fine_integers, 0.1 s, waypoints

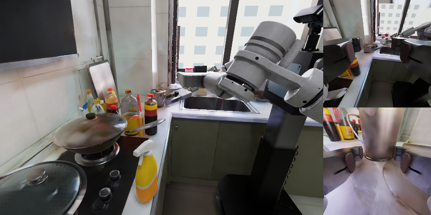R 739 -513 248, 81 57 -17, 57 -82 -1, 101. L 559 135 620, 9 -99 -14, -100 -9 -1, 102. Camera 636 881 767, 8 -92 -38, -100 -9 0
73876,-51311,24798,-20462,-6377,-17165,10100,55879,13542,62023,13793,-12638,12093,10200

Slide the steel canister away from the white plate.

74395,-49522,24898,-20463,-6305,-17239,10100,55679,13247,61382,13814,-12655,12017,10143
